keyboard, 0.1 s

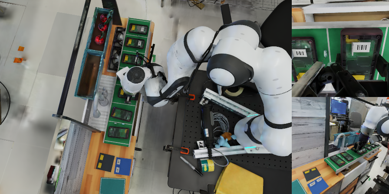R -91 1192 321, -15 99 4, -18 2 -98, 59. Camera 1291, 0 97 25, 100 0 0

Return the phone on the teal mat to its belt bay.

> f2 x41
